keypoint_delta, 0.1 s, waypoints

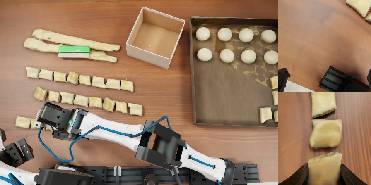R -291 868 135, -48 88 8, 16 0 99, 36. L -406 791 22, -9 98 17, 86 -1 51, 94. Camera 919, -1 96 29, 100 1 0

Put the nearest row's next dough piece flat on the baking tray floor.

R500481501494497507492496498 L500500501499500499499499498
